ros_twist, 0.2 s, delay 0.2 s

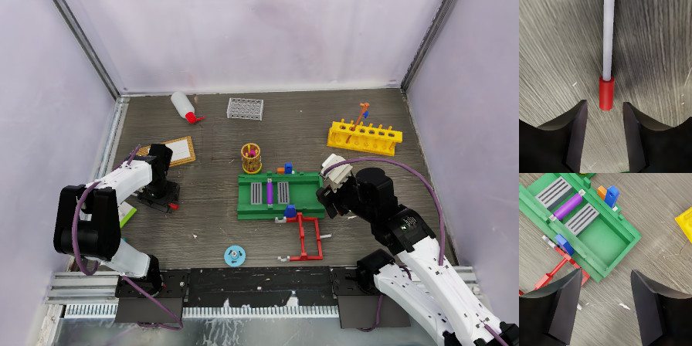R 199 -190 196, 69 50 -52, 67 -73 18, 54. L 247 284 31, 9 23 -97, 95 -31 1, 39. Camera -171 -29 950, 50 2 -87, -1 -100 -3

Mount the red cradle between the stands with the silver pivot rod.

right_twist: {linear: {x: -0.040, y: 0.040, z: -0.017}, angular: {x: -0.42, y: 0.29, z: 0.45}}
right_gripper: {position: 0.054}
left_twist: {linear: {x: 0.001, y: -0.001, z: 0.002}, angular: {x: 0.00, y: 0.00, z: 0.00}}
left_gripper: {position: 0.040}
